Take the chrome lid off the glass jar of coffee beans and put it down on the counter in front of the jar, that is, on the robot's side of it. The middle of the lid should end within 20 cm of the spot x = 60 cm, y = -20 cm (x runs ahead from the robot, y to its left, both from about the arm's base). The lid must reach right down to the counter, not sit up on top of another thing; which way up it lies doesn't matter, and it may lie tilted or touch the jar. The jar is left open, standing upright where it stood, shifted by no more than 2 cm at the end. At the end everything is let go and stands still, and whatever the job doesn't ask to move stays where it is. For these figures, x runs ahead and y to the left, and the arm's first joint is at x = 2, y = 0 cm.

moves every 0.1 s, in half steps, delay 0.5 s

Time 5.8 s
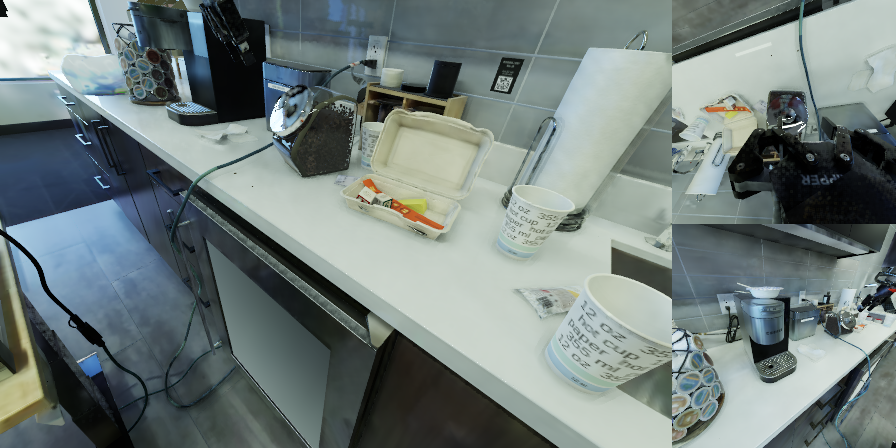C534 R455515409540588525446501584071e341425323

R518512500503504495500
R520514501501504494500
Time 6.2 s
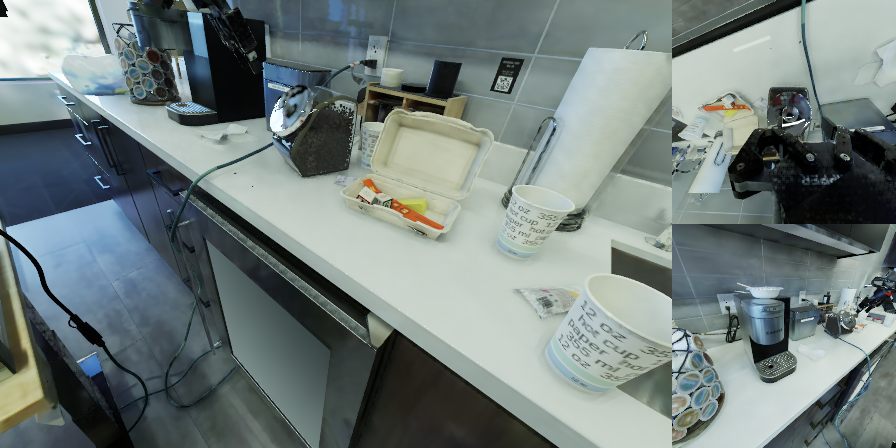C534 R458517410543586527447500585071e344425325

R513502499
R511498498
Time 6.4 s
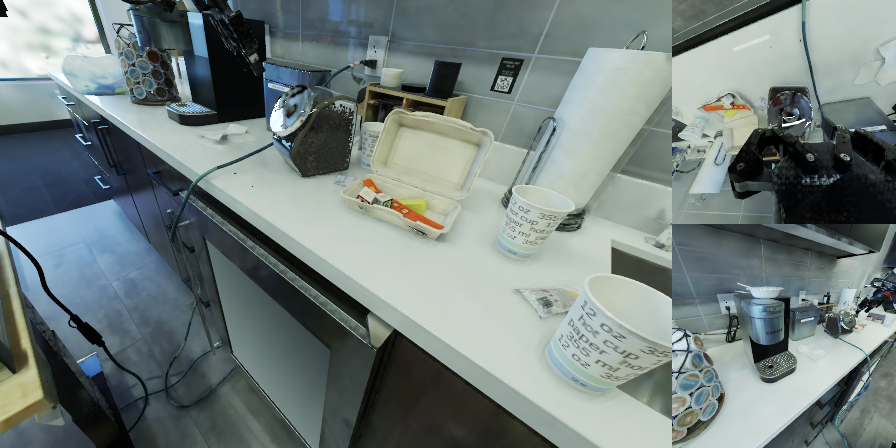C534 R459518411543586527447500585071e344425325

R511496498
R511496498
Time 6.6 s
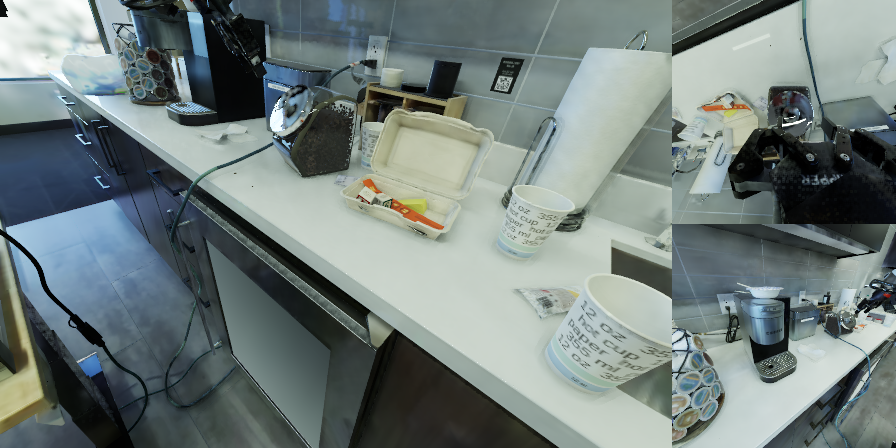C534 R460520411544586527448500585071e345425326

R509498498
R504500499
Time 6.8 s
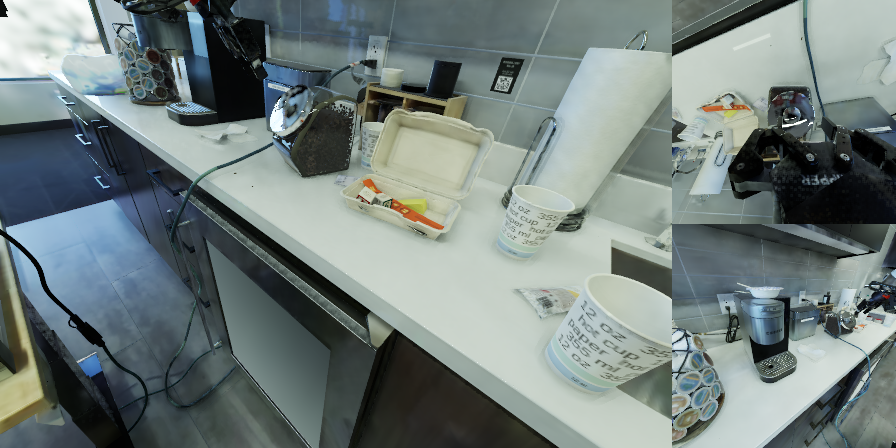C534 R460520411544586527448500585071e346425326

R502500500
hold
